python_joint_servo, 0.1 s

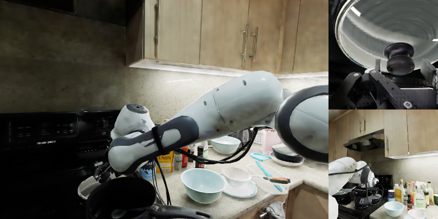R joints 20 61 10 -58 -15 152 9, 822 400 103, 50 23 -83, -43 90 0, 64. Camera 175 467 442, 89 -45 -11, -45 -89 3
arm.servo_j([0.351, 1.066, 0.169, -1.005, -0.255, 2.661, 0.154])
arm.gripper.move(0.064)

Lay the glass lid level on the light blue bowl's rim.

arm.gripper.move(0.024)
